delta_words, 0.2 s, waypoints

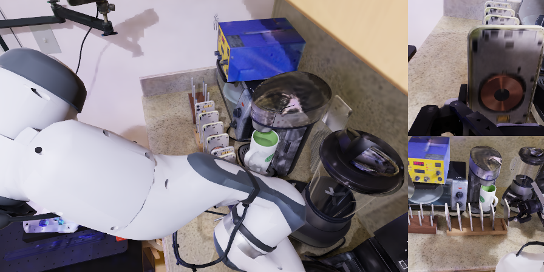R 63 621 402, -27 34 90, 95 -8 31, 76. Camera 749, 0 75 66, 100 0 0

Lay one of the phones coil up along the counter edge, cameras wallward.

R left 55 up 2 near 7 tipnear 17 ccw 10 tipright 11 close 40
